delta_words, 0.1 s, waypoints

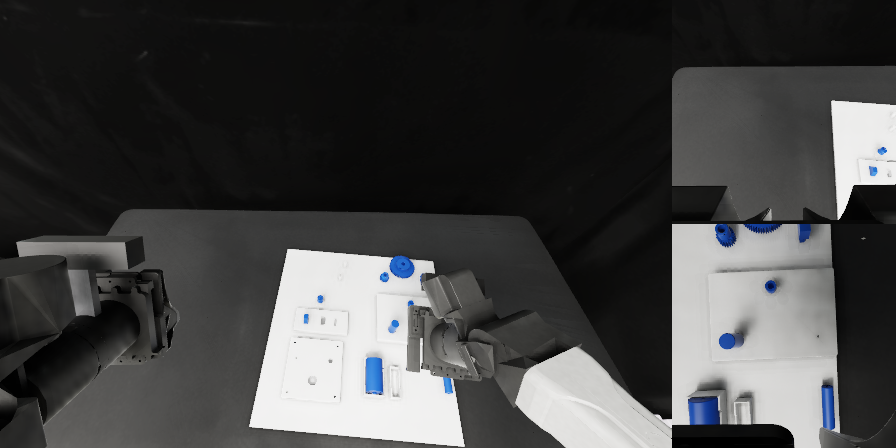R 193 545 123, 4 94 33, 99 0 -11, 63. L -222 397 144, -2 64 76, 100 0 3, 27. Camera 632, 3 77 63, 100 -4 0

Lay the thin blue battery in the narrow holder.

R right 37 down 13 near 13 tipnear 2 ccw 2 tipleft 1 L right 0 tipaway 0 close 1
